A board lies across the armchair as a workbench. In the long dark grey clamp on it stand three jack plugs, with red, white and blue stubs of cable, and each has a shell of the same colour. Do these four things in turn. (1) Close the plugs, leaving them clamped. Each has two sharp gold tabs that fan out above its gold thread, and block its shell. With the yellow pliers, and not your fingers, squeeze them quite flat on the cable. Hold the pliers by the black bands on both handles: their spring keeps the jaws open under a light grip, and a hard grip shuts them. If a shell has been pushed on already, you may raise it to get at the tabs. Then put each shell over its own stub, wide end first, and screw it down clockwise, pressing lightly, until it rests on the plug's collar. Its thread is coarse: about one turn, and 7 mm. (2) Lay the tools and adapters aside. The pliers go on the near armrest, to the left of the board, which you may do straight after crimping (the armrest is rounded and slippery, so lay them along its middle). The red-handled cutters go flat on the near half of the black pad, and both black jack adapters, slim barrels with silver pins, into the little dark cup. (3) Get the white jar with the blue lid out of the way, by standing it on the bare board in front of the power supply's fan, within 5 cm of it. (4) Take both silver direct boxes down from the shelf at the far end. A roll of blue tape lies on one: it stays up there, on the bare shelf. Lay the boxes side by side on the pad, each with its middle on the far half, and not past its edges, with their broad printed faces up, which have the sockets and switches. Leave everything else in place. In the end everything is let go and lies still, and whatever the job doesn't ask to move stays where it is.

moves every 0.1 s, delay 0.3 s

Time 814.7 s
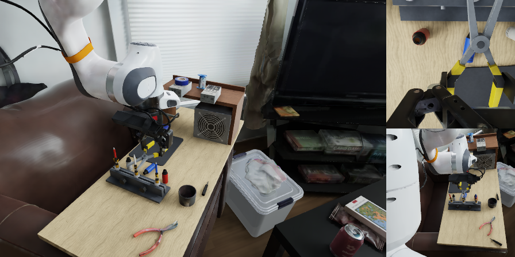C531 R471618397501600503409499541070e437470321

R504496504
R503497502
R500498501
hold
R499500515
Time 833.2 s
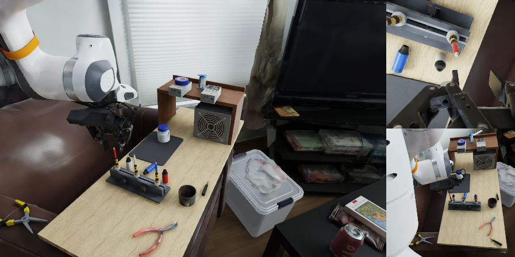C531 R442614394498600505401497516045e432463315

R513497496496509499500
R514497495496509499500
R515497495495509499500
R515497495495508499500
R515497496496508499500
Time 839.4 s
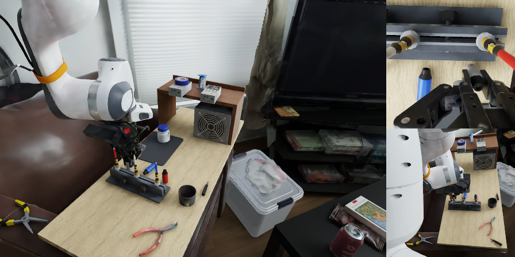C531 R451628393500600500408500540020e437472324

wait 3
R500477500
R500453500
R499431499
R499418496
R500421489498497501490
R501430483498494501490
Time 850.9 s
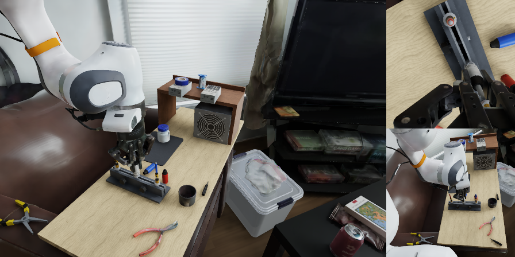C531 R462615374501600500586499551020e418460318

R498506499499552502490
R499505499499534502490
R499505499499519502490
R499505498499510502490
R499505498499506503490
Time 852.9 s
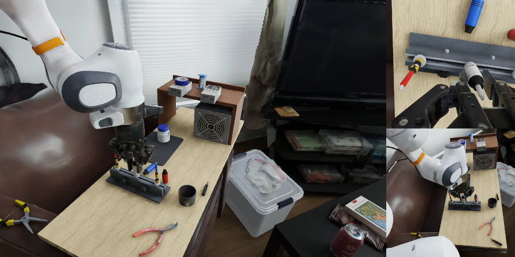C531 R461617373500600500596500472035e412461321

R498494502
R499495500
R499495499
R498495499
R498496499
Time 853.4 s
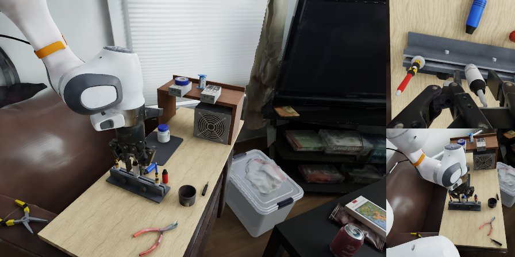C531 R461618374501600499596499474040e412463323

R498497498
R499494499500493500500
R500492499500486500500
R500493499500473500500
R500495498499462500500
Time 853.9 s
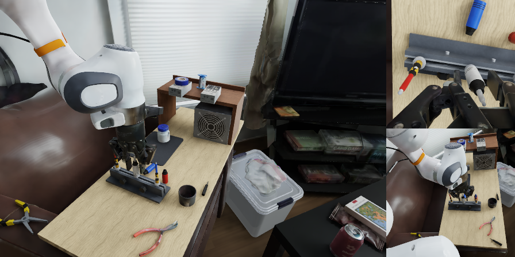C531 R461616374500600500597500475040e412462322

R501498496499449500500
R501500496499439500500
R501501496500433500500
R502500497500430500500
R502500498501428500500
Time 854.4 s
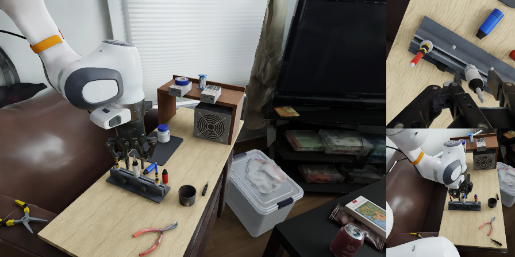C531 R461614375500600500597500525040e414461319

R502500499501428499500
R501501499501428499500
R501502500502428499500
R501502500502427499500
R501502500502427499500
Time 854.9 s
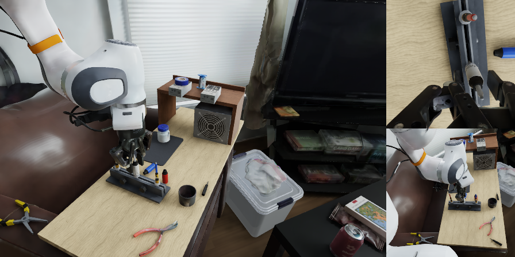C531 R461614374498600498539502592040e419460316

R501502500502427499500
R501502501502428499500
R501502502503428499500
R500502502503427499500
R500503502503427500500
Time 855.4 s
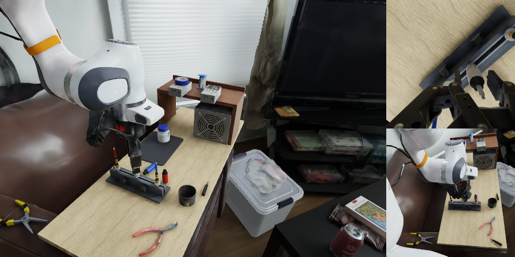C531 R462614373499600498457502590040e424459314

R499503502503427500500
R499503503503428500500
R499503503502428500500
R498503504502428500500
R498504504502427500500
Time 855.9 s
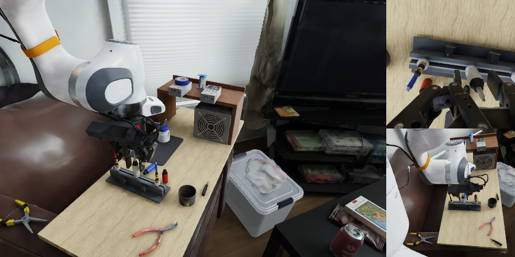C531 R462614373499600498400500509040e429459310

R497505504502438501500
R497506504501448501500
R496507504501467501500e510505501
R496507505501482501500
R495506506501491501500
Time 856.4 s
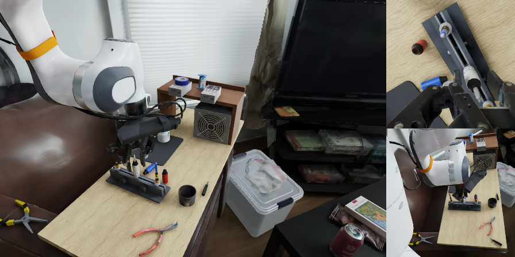C531 R463613373501600499427500431040e432459307

R495506506501495501500
R496506506501497501500
R496506506
R496505506
R498504506
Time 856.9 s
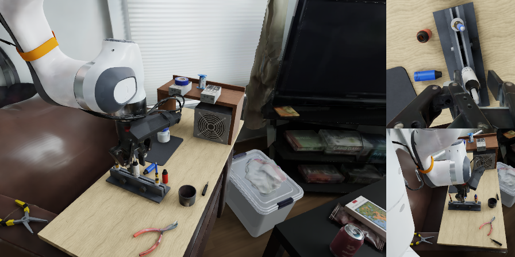C531 R463613373501600499439500421040e433459307

R501503506
R502501505
R503501504
R502500502
hold
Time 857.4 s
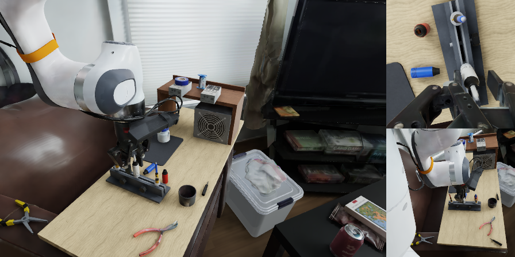C531 R461615374500600499440499420040e434460307

hold
hold
R499499500500501500460
R499499499500501500460
R499500499500501500462
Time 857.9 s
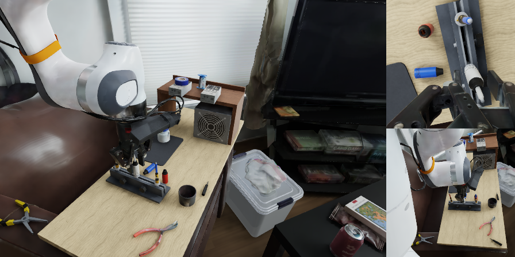C531 R462615374500600500440500420040e435460308

R499500499500501500472
R500499499500500500480
R500499499500500500480
R500499499500500500480
hold
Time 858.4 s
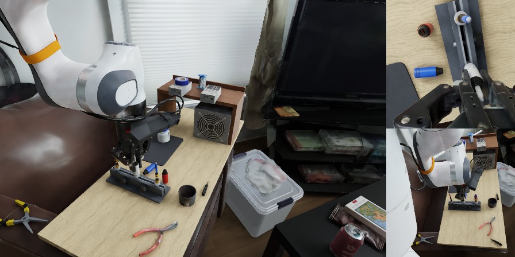C531 R462615374500600500439500421020e435460308

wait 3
R499501499
R499502499
R499502499
R499502499
R499502499500508500490
R499502499500516500490
R499502499500530500490
R499502499500541500490
R499502499500556500490
R499502499500566500490
R499502499500573500490
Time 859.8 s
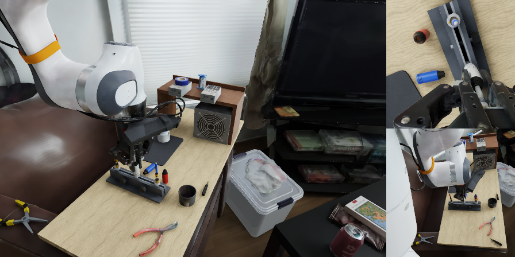C531 R462615374500600500422500438020e434460308

R499502499500576500490
R500502499499577500490
R500502499499578500490
R500502499499578500490
R500502499499578500490
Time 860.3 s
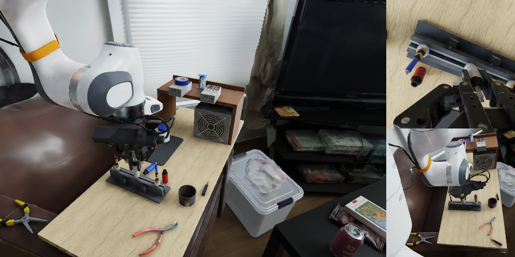C531 R462615374500600500403500523020e429460311

R500502499500578500490
R500502499500579500490
R500502499499567500490
R500502498499556500490
R500502498499536500490
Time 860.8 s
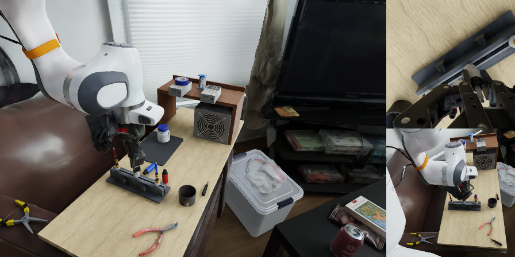C531 R462615374500600500468500595020e424460314

R500502498499520500490
R500502498499510501490
R500502498499505501490
R500502498499504501490
R500502498
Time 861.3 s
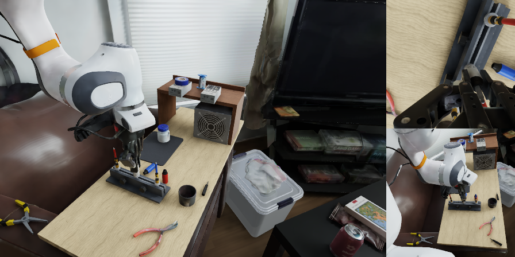C531 R462615374501600500512500599020e421460316

R500502498
R500502498
R500502498
R500502498
R500502498
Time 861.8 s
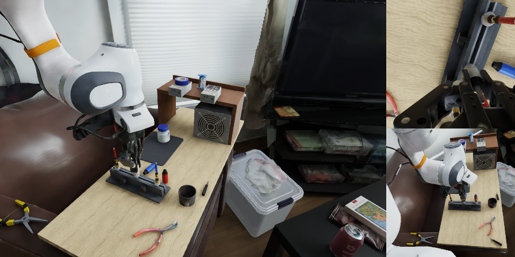C531 R462615374500600501516499599020e420460317

hold
hold
R500501499500499500520
R500501499500499500520
R500501499500499500520
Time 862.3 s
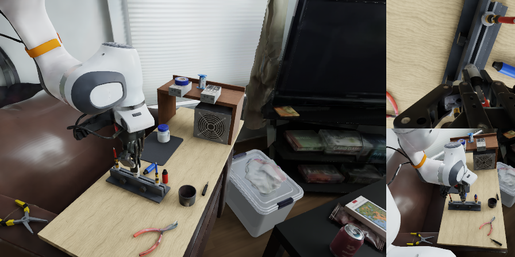C531 R462615374500600500516500599020e420460317

R500500500500499500513
R498497504
R498495506
R498494506
R498495505
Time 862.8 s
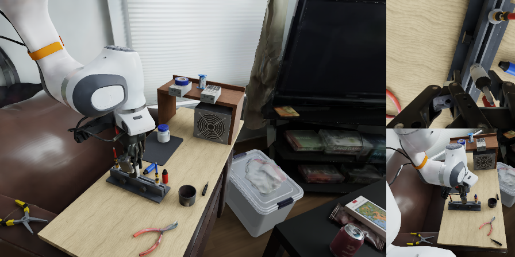C531 R462617372500600498517502599040e421461318

R498495504
R498496502
R498497500
R499498499
R499499498500492500500
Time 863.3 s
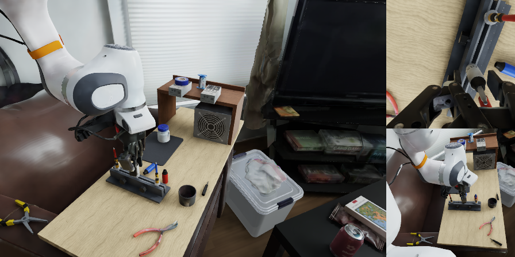C531 R462616374500600499516501599040e420461318

R499498497500485500500
R499499497500471500500
R501499496500461500500
R503499495500447500500
R504499494500437500500
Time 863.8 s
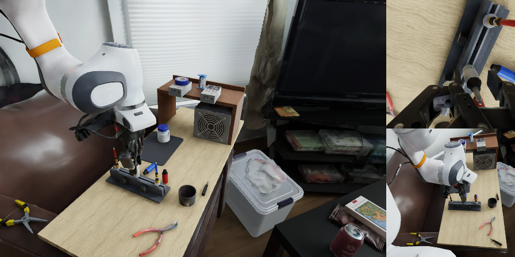C531 R461615375500600500503500600040e421460317

R504500495500431499500
R503500495500428499500
R502500496500426499500
R502500496500426500500
R502500497501425500500
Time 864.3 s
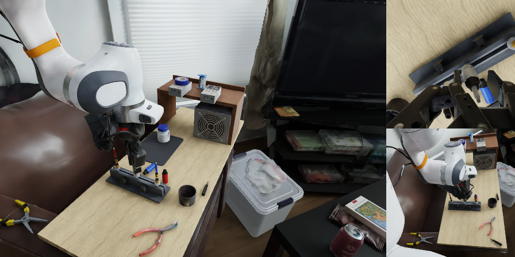C531 R461615375500600499431500572040e425460314

R503500496501425500500
R502501496500425500500
R502501497500426500500
R501502497500436500500
R501503498500447500500
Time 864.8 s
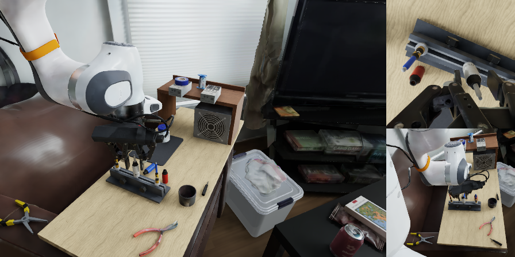C531 R461615375500600500401500484040e430460311

R500504498500466500500
R500505499500482500500
R499505499500491501500
R499505499500496501500
R500505499
